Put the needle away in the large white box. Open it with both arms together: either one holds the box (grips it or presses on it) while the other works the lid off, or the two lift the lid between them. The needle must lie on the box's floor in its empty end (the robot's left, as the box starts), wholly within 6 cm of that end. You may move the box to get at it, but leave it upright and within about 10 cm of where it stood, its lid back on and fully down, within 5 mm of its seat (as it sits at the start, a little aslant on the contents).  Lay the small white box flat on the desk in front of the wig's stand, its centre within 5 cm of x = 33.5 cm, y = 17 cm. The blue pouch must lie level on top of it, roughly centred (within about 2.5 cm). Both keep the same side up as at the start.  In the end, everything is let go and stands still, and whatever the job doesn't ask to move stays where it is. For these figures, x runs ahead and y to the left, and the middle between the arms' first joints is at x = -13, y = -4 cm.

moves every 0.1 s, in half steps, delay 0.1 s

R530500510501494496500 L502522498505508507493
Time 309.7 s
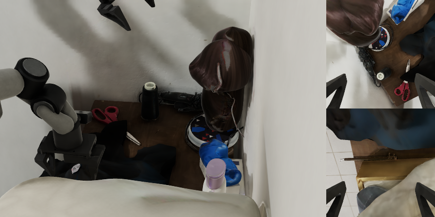C536 R451690447501600498599499485089e391603402 L486635529554584493438534430089e401558573

R559496520503488490500 L504546501512514516493
R568496521504486487500 L506552499513514518500
R566496523505486489500 L503554495513516518492
R568498521505484489500e536506513 L505554495515518518492e542506470
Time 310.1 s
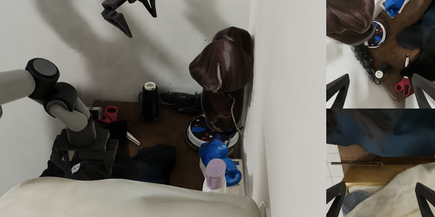C536 R460690450506600500599494492089e394605403 L487642529545589493429531436080e405559570

R566498521503486490500e534504513 L504552497515516518500e540506470
R568492523502486488500 L502554498515516518493
R573494528504484487500 L502560502515516520493
R568494521504486487500 L502556502513516520500
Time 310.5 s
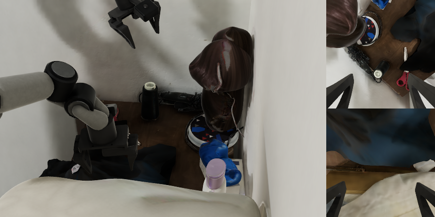C536 R475690455514599504599486503089e402608406 L489652527533594496418526449066e414561565

R564498521505486489500 L500558502515516520493
R564504525505484489500 L502562502517518522493
R555502521505488489500 L500554500513516518500
R554504523503490490500 L500552502512514516493
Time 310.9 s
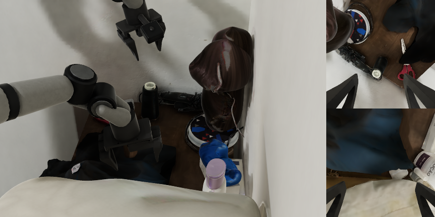C536 R486690458519598508597480511089e407612408 L490661527521598500411520460059e421564560

R564510523503488490500 L503554506515516518493
R560510524503490490500 L501552504515516518500
R556516527501496490500 L499552504513516518493
R561524530500498488500 L501552506513516518493e536534483
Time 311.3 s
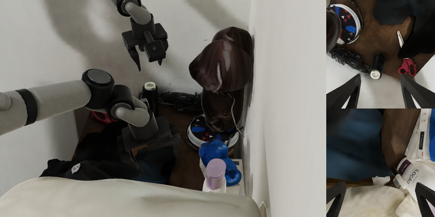C536 R498693462525596509595474517089e414618413 L491670528509599508405511472049e428569555

R563526532500498488500 L501554508513516518500e536538485
R561526532498498486500 L499562506506518511500
R563530532498498486500 L503568506499522504500
R555528531500498488500 L502564512498520502500
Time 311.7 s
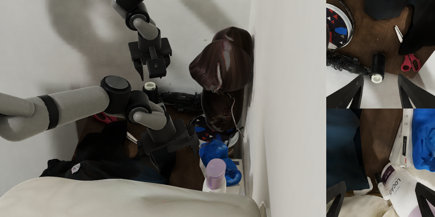C536 R511699467533594507592466518089e420624419 L492681528502599510401503485045e434575553

R529514520501498494500 L501568522498518500493
R510502511 L505570522496522499493
R504496501 L501562522496518501500
R506496497 L502562526498518500500e517544532
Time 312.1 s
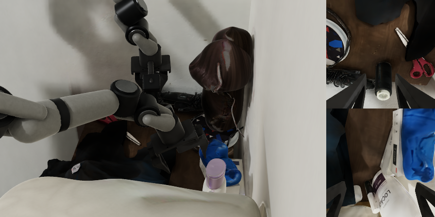C536 R514702470535593508592464519089e423628423 L492694532502600507400502499038e437582556

R506496497 L506566525496522499500e517550534
R504496497 L499564524496516501500
L498566527496516503493
L503564522496520501493
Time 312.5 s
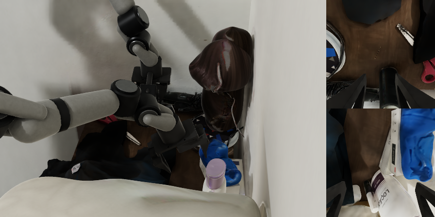C536 R514701470535593508591464519089e423628423 L493705535503600503401503512035e440589561

L499562524498518500500
L494540517500510500500e505532522
L499530510498508498500e503528524
L500530512498508500500
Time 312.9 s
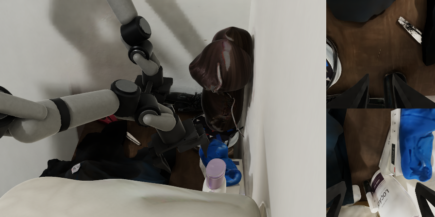C536 R514701470535593508591464519089e423628423 L494713538504600501402504522030e442596563

L496534515498508502500
L497528508498508500500
L499522506500506500500
L499520508500506500500
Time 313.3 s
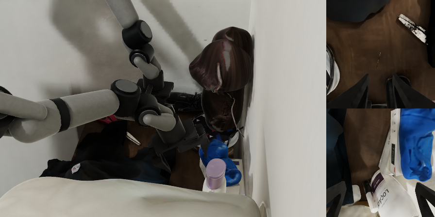C536 R514701470535593508591464519089e423628423 L494718540503600499403503526030e442599565

L499518506e500518512
L497518506500504500500e500518514
L495516507
L495516509500504502500
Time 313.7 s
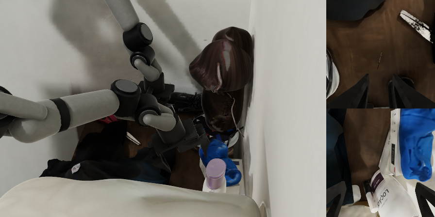C536 R514701470535593508591464519089e423628423 L494721541503600498404503528030e443602566

L499512504
L499508504
L496504501
L498504498
